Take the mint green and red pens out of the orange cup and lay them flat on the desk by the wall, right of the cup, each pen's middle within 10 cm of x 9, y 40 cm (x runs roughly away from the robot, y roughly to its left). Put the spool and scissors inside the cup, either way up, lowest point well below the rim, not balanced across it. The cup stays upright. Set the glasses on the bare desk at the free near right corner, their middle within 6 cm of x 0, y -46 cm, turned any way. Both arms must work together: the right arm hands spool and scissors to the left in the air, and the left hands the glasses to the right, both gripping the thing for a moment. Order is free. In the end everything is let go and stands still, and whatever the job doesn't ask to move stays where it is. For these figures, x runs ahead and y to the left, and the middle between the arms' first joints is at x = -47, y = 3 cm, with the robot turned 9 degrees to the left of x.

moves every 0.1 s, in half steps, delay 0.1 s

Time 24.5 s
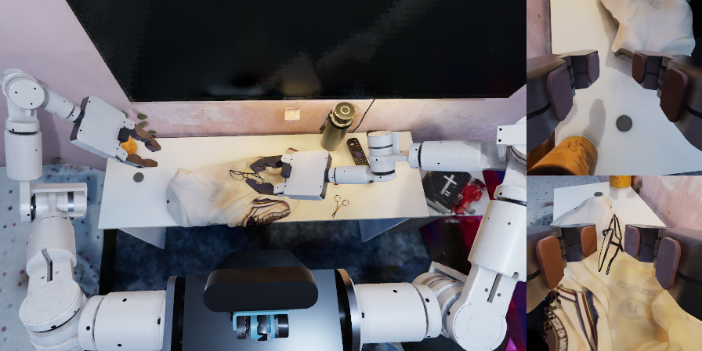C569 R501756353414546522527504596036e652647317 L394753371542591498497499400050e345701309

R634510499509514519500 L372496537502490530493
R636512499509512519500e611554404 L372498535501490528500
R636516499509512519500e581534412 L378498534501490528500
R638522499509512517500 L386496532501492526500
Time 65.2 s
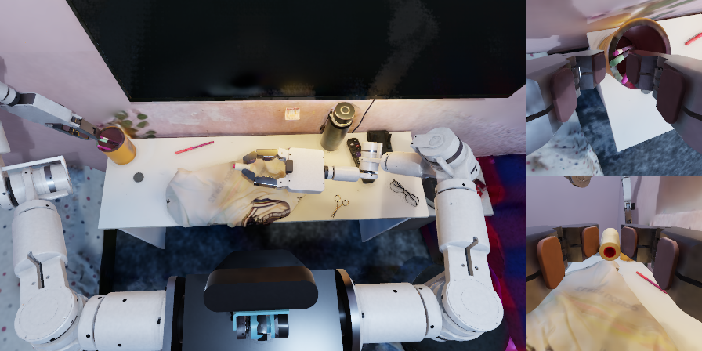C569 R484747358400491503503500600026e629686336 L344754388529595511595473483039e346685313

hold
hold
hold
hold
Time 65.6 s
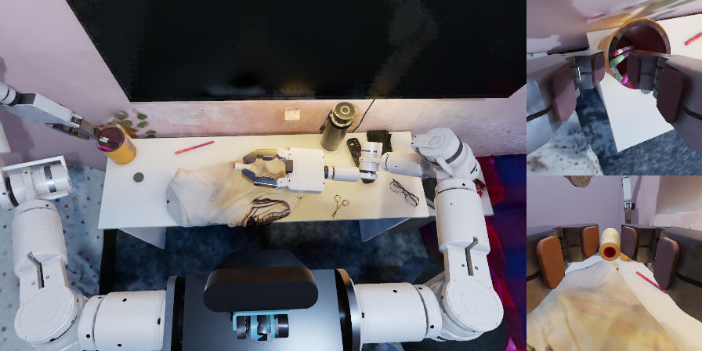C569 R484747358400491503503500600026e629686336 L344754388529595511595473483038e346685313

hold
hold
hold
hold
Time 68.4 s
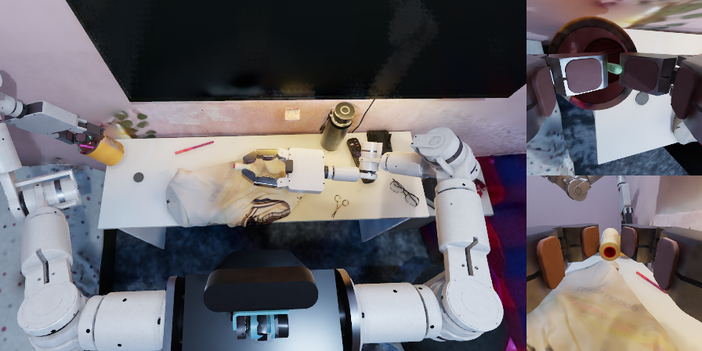C569 R484747358400491503503500600026e629686336 L345761387529594516596471502004e345700308

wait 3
L506498500
L510498501
L512500501
L512500501
L510500501
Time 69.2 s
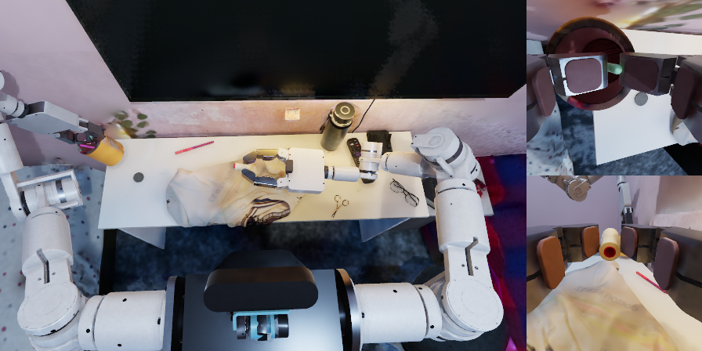C569 R484747358400491503503500600026e629686336 L347760387528594516596471503004e345701309

L508498500
L508498500
L510498501
L508498500
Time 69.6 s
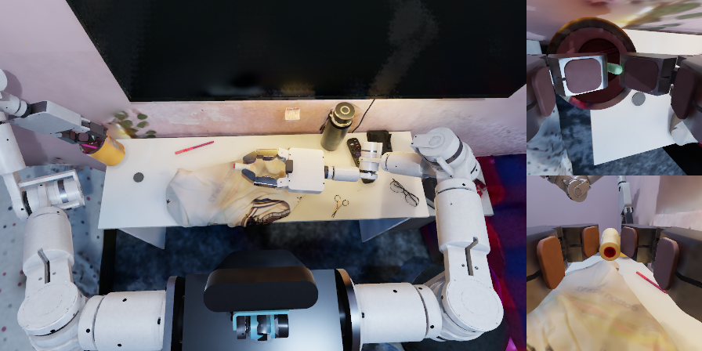C569 R484747358400491503503500600026e629686336 L349760388528594516596471503004e346701309

L508498500e494496498
L506498500e492496496
L504498498
L504498500
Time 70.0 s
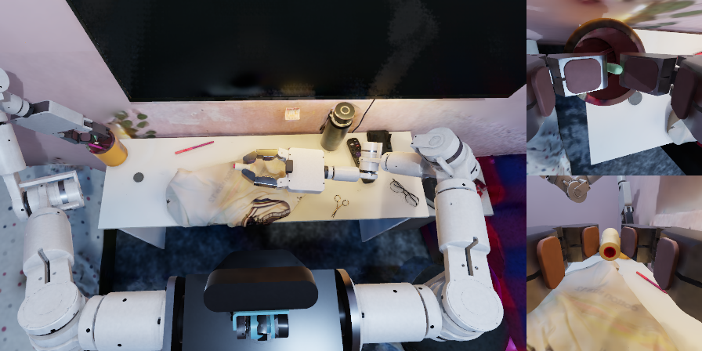C569 R484747358400491503503500600026e629686336 L350760388529594516596471503004e346702309

L504498500
L504498500
L504498500
L508494500
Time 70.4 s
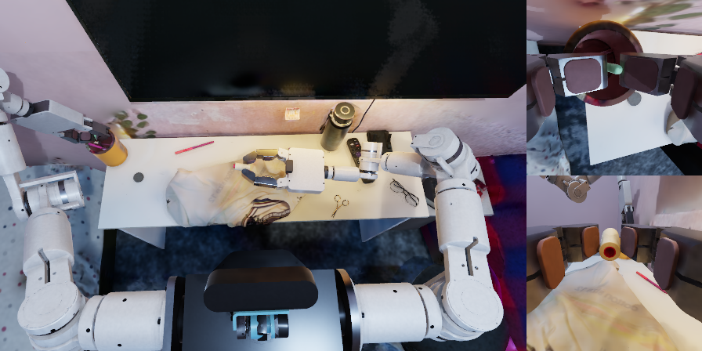C569 R484747358400491503503500600026e629686336 L351759388529594517596471503004e346702309

L510492501
L508494500
hold
hold
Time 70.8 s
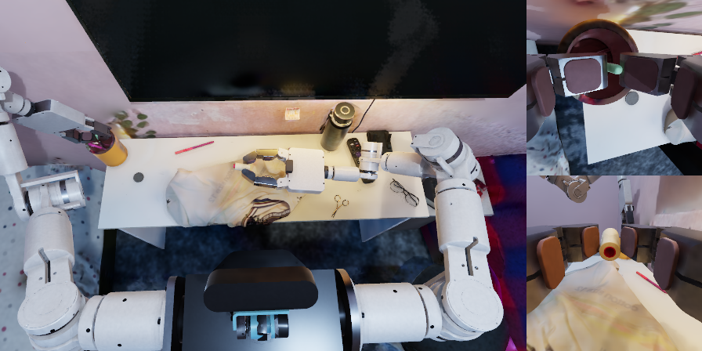C569 R484747358400491503503500600026e629686336 L352759387529594516596471503004e346701309

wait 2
L502484500
L504468500
L512434501
L516408499
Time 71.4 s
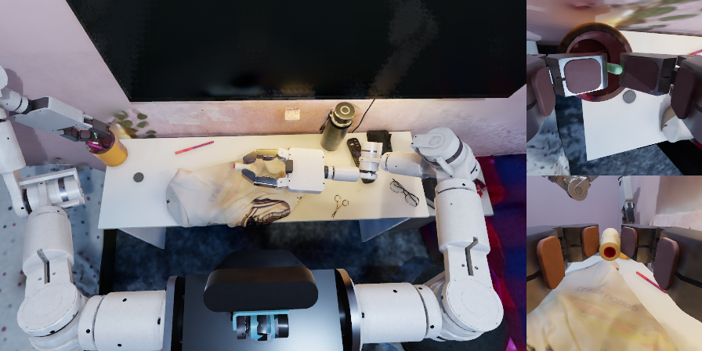C569 R484747358400491503503500600026e629686336 L354749387529594516596471503004e347695312

L522394497504506500500
L524390493506512502500
L529404490510518503500
L531422488512522503500e494464500
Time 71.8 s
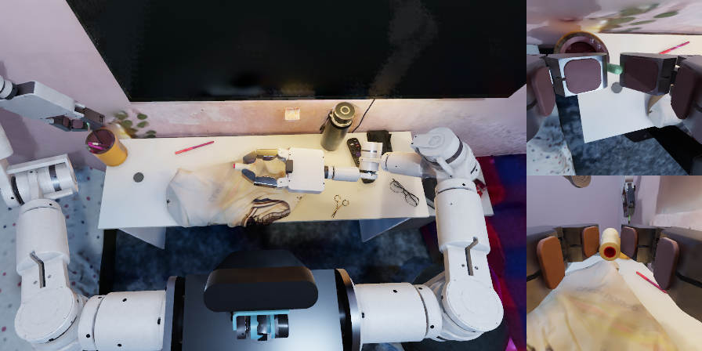C569 R484747358400491503503500600026e629686336 L359730385529594517596472494004e348686314

L537458484514534501500e486494491
L539484480518544497500
L545496476520550495500
L549500475520552495500
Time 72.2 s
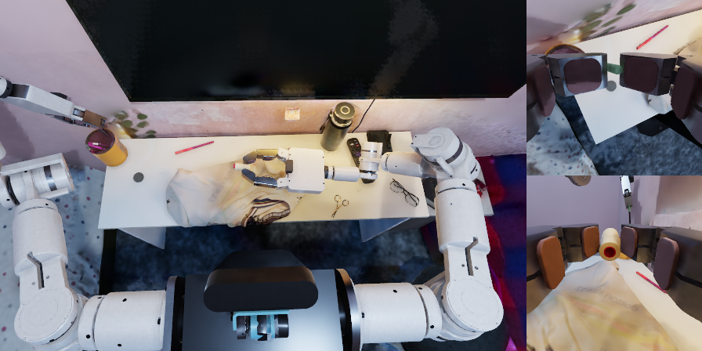C569 R484747358400491503503500600026e629686336 L368724381536591519588473461004e346686313

L555510475520554495500
L559518475520554495500
L569540480520552493500
L579560482521552491500e505574482
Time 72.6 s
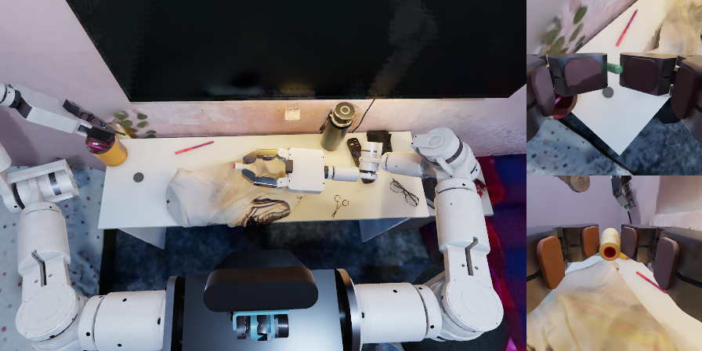C569 R484747358400491503503500600026e629686336 L381728376546587516564479426004e347696311

L589578483521552491500e511584479
L593590483521552491500
L597594485521552489500
L597594485521552489500
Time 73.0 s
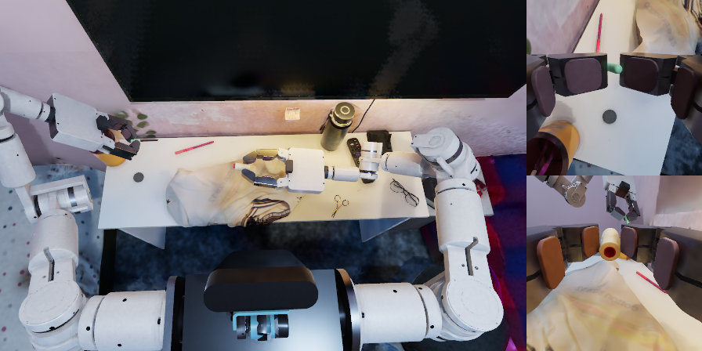C569 R484747358400491503503500600026e629686336 L403748373559580509524493403004e351713307

L591588485519548491500
L587582485517546491500
L561558487510532495500
L538538492506518496500
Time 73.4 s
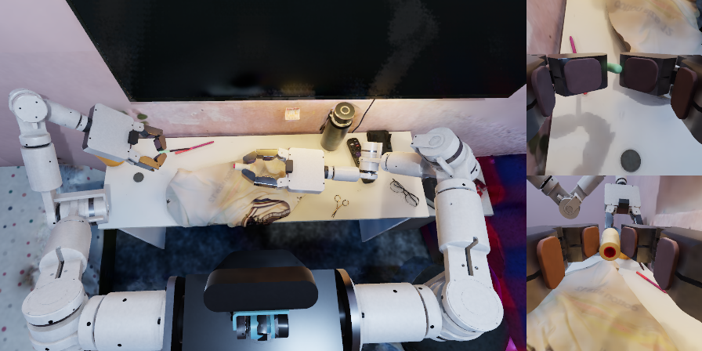C569 R484747358400491503503500600026e629686336 L418762371564577500496503400004e356722306

L518516497504510498500
L504506498
hold
hold
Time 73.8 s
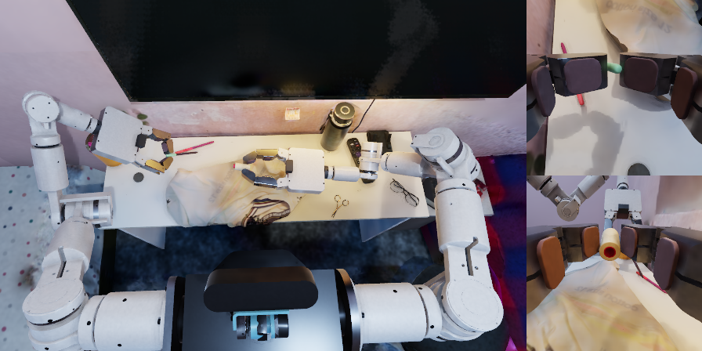C569 R484747358400491503503500600026e629686336 L419763371564577499493504400004e358724306

hold
L504516500
L506532500
L488546499500498502500
L470552500500498506500
